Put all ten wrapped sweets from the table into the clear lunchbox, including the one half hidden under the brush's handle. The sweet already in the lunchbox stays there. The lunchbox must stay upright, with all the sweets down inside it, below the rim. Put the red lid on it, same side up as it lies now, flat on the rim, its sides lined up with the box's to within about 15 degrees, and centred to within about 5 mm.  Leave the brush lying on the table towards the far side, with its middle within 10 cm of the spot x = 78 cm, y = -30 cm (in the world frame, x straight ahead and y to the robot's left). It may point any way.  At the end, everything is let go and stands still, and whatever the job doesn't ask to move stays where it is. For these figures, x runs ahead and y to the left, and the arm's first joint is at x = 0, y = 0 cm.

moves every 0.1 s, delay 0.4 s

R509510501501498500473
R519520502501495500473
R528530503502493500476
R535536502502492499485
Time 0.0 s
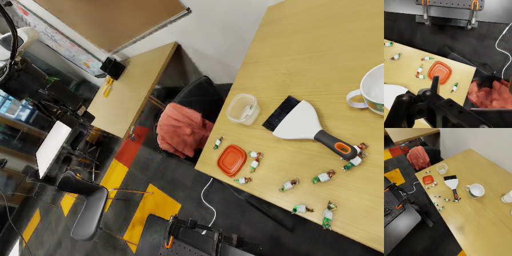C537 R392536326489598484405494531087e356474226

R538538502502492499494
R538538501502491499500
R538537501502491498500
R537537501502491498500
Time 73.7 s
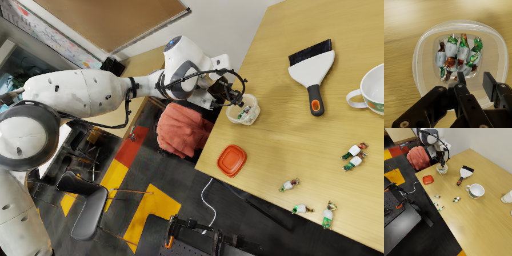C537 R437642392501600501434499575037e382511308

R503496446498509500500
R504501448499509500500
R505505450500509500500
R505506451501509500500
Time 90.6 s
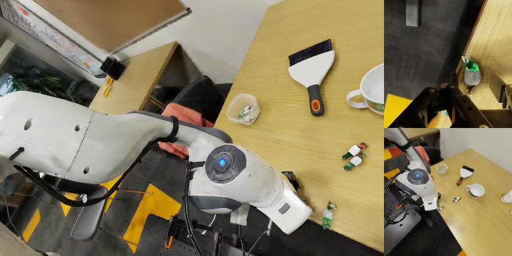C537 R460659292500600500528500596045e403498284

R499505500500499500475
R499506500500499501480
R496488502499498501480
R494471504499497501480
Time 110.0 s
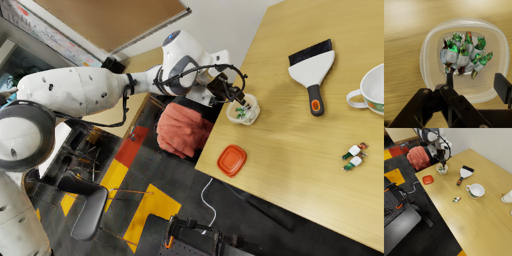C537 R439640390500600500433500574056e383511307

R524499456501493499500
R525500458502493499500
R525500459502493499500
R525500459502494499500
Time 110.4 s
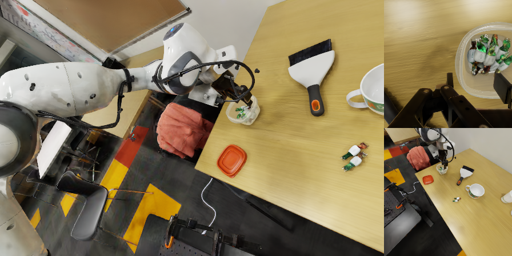C537 R448636378499600498430500572056e386505302

R524499460502494499500
R524499461502494499500
R524499461502493498500
R524499462503493498500
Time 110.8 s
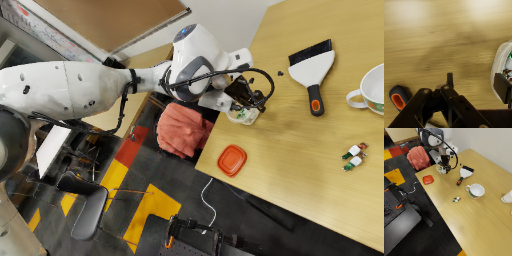C537 R455637367498600498427500569056e390503299

R525500461503493498500
R525500461502494499500
R525499462502494499500
R525499463502494499500
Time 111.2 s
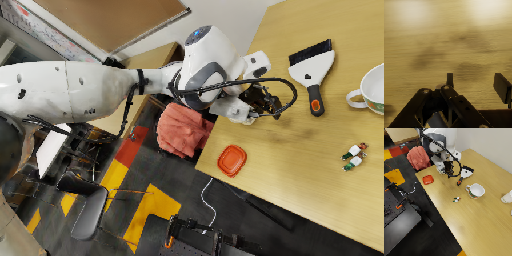C537 R464639356498600498424500565056e394502295

R524499464503494499500
R524500464503494499500
R524500464503494499500
R524500465503494499500
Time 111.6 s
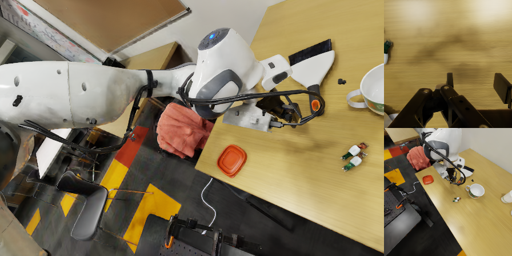C537 R473640343498600497421501561056e399501292

R524501466503494498500
R525502467503494498500
R525504467503494498500
R524507468503494499500
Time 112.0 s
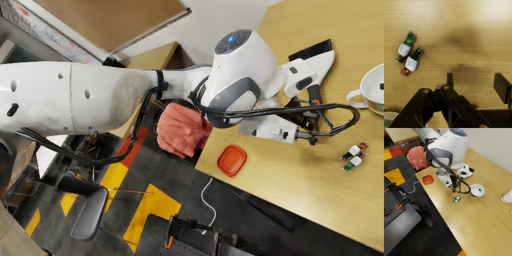C537 R482641331498600497418500558056e403502288

R523509472503494499500
R519510479503495498500
R517512486503496498500
R515514492503496498500
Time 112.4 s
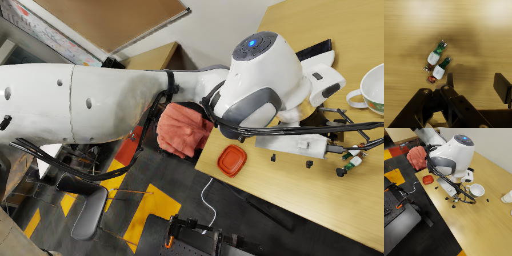C537 R489641320498600497416500554056e407502284

R513514495503496498500
R513513497503497498500
R512512498503498498500
R510511500503498498500
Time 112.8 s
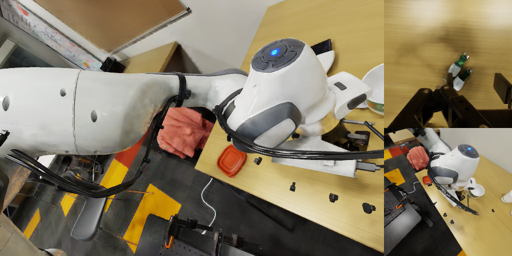C537 R493644312498600497414499551056e411503281

R508512503503498498500
R507513504503498498500
R506513505503498498500
R506511505503499498500
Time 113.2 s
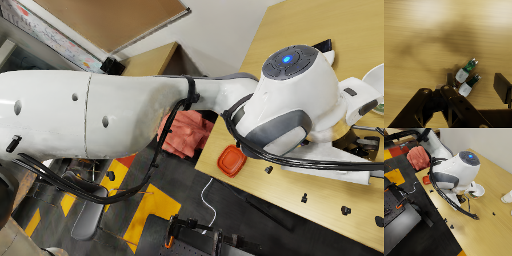C537 R495646310498600497413499550056e413505281

R506508505503499498500
R506505505503499498500
R506503505503499498500
R506503504503499498500
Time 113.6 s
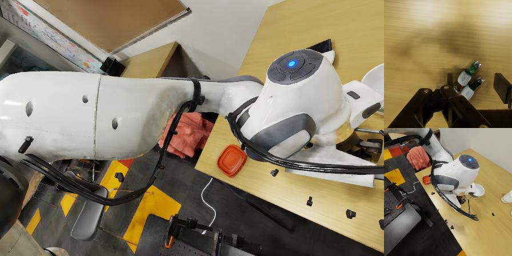C537 R495649310498600497413499549056e414506281

R505503504503499498500
R504503503503500498500
R503502502
hold
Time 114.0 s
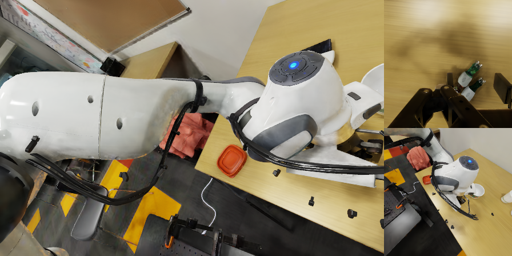C537 R496650310498600497413500548056e414507281

hold
hold
hold
R501511502500492500500
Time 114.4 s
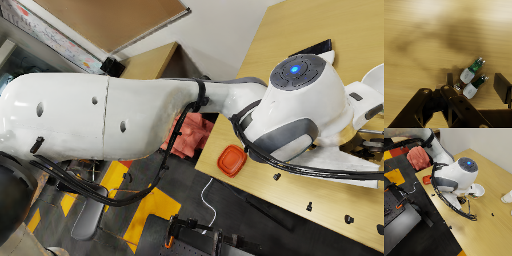C537 R497651311500600500412500548056e415507281

R502523503500485500500
R503528502499487500500
R503529500499492500500
R504523500499496500500
R504517500
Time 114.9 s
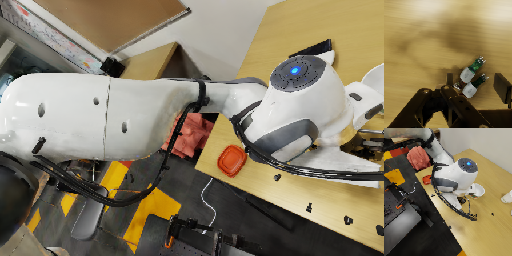C537 R497652311500600501410500543056e416509282

R504511501499498500460
R504507500499499499460
R503505500499499499460
R502504500499499500460
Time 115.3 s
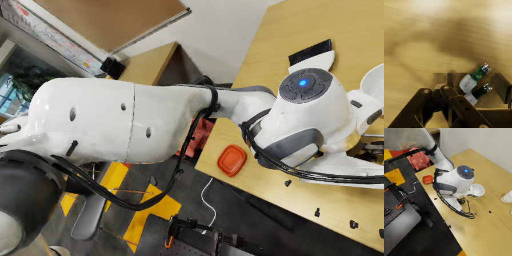C537 R497660311499600501407499537056e419513282

R501504500499499500465
R499505499499499501474
R495487500499500501481
R491470502499501501481
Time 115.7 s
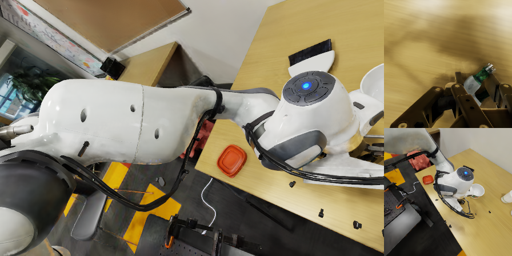C537 R498661312500600501407500537026e419514282

R483462511499503501481
R473458519498505501490
R463462524497507502490
R457469525497507502490
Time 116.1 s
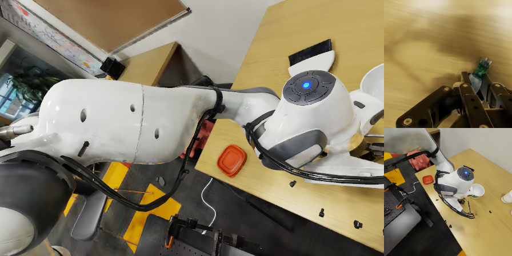C537 R499660312501600501407500537018e418513283

R456476524496508502490
R457480522496508502490
R458482521496508501490
R459483521496508501490
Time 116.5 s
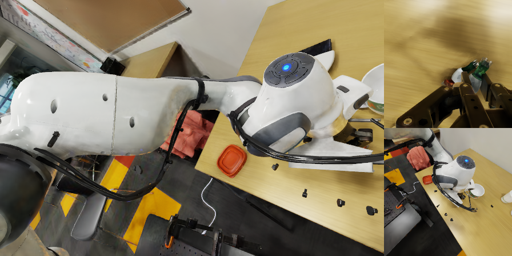C537 R495651320501600503408500540018e414509283

R460483522496508501490
R461483522496508501490
R461483522496509501490
R462483522496509501490
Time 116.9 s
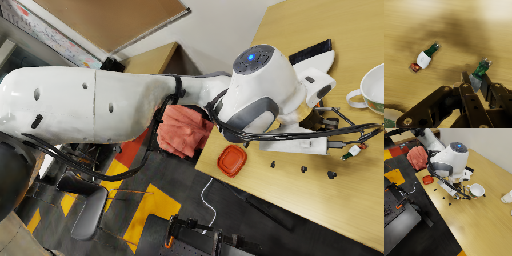C537 R484647331501600503411499546018e408505287

R462483521496509501490
R462483521496508501490
R463483521496508501490
R463483521496508501490
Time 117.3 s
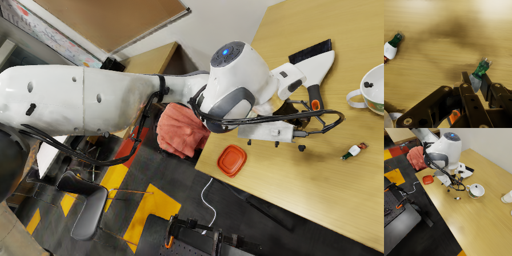C537 R475645342501600503415499552018e402503291

R464483521496508500490
R465483522496508500490
R466483523496508500490
R467483523495508500490
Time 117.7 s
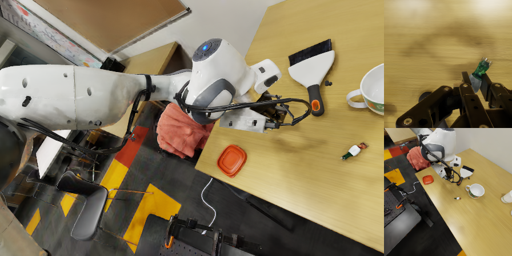C537 R463642354500600503419498558018e395501294

R469483524495508500490
R470484525495508499490
R470487525495508499490
R470490525495508499490
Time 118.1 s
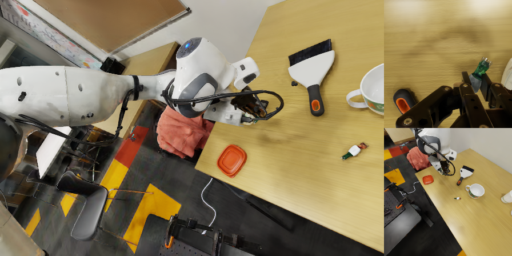C537 R453639365499600504423497564018e390500296

R473499524495508499490
R477506521495508498490
R485510515495506498490
R492517508495505498490
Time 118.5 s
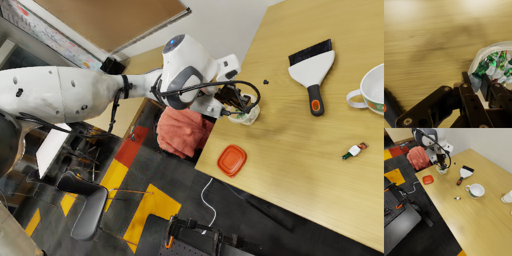C537 R443636375498600504428496569018e385501299

R498519503495504498490
R501519500496504498490
R501517501496503498490
R500513502497503498490
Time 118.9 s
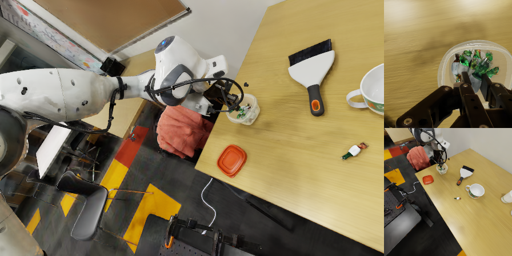C537 R435638382498600503431496573018e382503302

R500511502498502498490
R500510502498502498490
R500510501
R500511501
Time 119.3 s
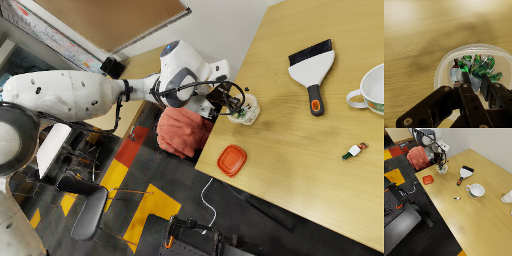C537 R435643382498600501433498574018e382506304

R500509501
R500506502
R500503502
hold
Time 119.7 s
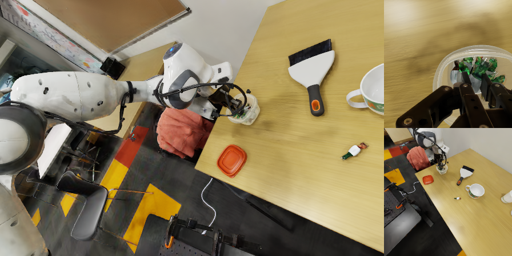C537 R435646382499600501433499574018e382508306

hold
hold
hold
hold
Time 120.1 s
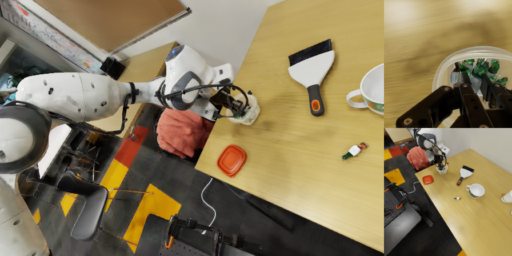C537 R435647382499600500433499574018e383509307

hold
R502500498
R503499497
R503499497
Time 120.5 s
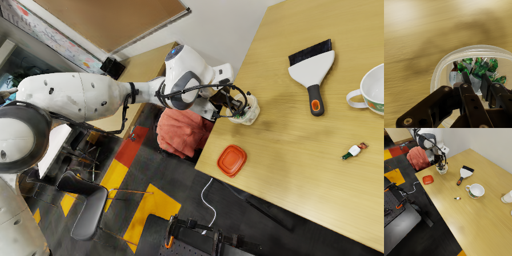C537 R435647383499600501434499575018e382509307

R502499497
R501499498
hold
hold
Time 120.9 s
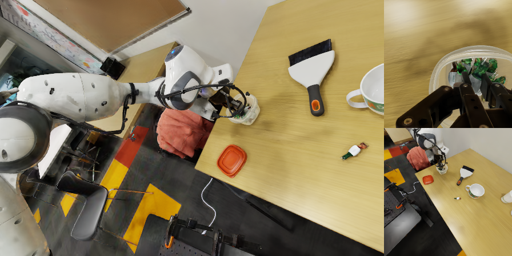C537 R435647383500600500434500575018e382509307

hold
hold
R499499499500500501514
R499498499500500501511
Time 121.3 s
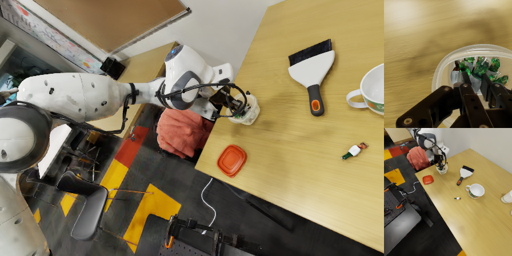C537 R436647383500600500434501575018e382509307

R500485499500500501528
R501471499500500500521
R508463492500502500514
R514459485501504500505
R521467475501505501500
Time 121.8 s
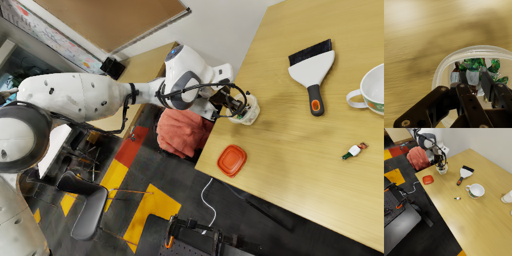C537 R435647382500600499434501575032e382509306

R525478466501505501500
R526490461500505502500
R527498460500505502500
R527502461501504502500
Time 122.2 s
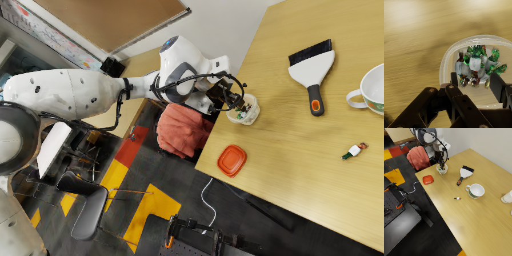C537 R441638381501600499436501577046e382505304

R527504463502504502500
R527504465502504501500
R528504467503504501500
R529504469504504501500
